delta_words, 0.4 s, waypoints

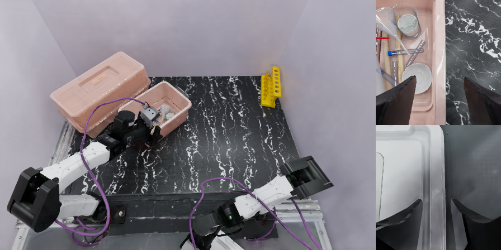R 18 848 -5, -54 51 -67, -77 0 63, 39. L -124 757 457, 64 47 61, 69 0 -72, 65. Camera 897, 1 84 54, 100 -2 0

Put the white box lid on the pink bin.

R right 1 down 18 tipaway 0 close 1 L tipaway 0 close 1
